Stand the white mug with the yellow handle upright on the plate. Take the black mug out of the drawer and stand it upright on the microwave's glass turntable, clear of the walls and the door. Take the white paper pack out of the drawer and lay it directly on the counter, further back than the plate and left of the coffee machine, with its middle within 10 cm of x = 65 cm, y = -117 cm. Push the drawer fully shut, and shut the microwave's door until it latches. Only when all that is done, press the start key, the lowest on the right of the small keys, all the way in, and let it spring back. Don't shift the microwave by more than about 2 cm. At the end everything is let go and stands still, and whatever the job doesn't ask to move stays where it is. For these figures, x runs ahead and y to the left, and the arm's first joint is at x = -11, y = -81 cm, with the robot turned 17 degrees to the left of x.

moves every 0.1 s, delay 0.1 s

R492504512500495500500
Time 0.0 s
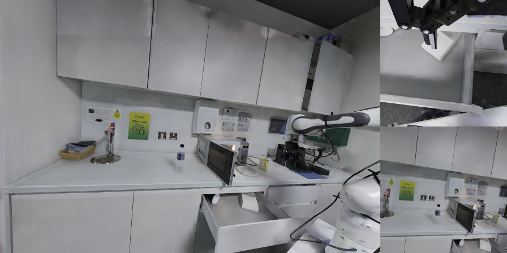C506 R671570437495599490406492468087e712491331

R483509523501490500500
R475512535502486500500
R477510534501487500500
R476510538500487500500
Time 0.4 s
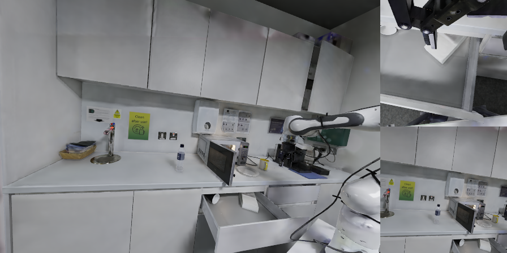C506 R666573442496600492409493459087e711488336

R475510541501485500500
R473510545501484500500
R477508538501487500500
R476509539501487500500
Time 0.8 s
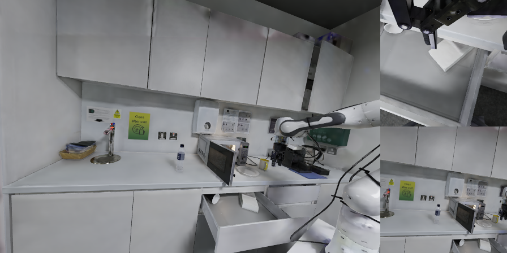C506 R659577452498600492416494447087e707484348

R475509542501485501500
R473510545501484501500
R477508539501487501500
R475510540501487501500
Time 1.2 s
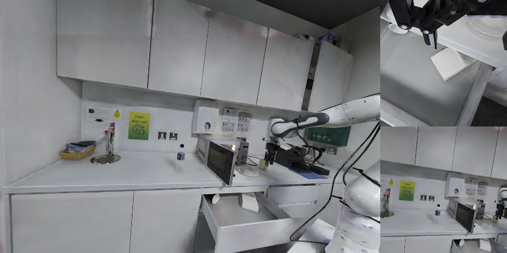C506 R653580461499600493424495435087e701481359

R473510542501485501500
R470511545501484501500
R474509539501487501500
R473510540501487502500
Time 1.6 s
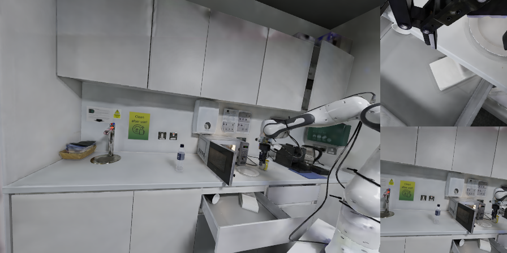C506 R647584471501600494434496425087e695481370

R472510541501486502500
R469511545501484502500
R474509538501487502500
R472510540501487502500
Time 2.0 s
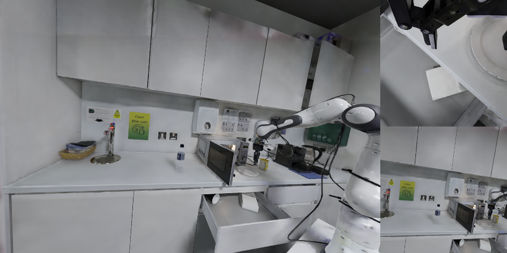C506 R640587480502600495445497417087e688482380

R471511542501486502500
R468511545502484502500
R473509539501487502500
R471510540501487502500
